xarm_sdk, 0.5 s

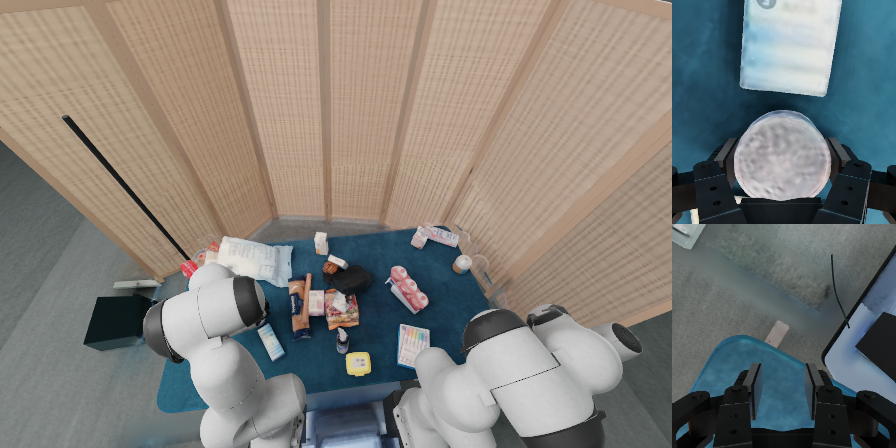R 92 -627 181, 0 7 -100, -58 81 6, 30. L 355 370 21, 0 0 -100, -63 78 0, 56. Camera -69 52 1166, 63 -3 -77, -4 -100 0
right.set_servo_cartesian([92.0, -626.8, 181.2, 176.6, 2.4, -144.7])
right.set_gripper_position(304)
left.set_servo_cartesian([354.9, 369.8, 20.6, 179.9, 0.0, -140.8])
left.set_gripper_position(564)

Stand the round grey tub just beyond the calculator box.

right.set_gripper_position(305)
left.set_servo_cartesian([353.3, 357.3, 73.9, 179.9, 0.0, -140.8])
left.set_gripper_position(165)
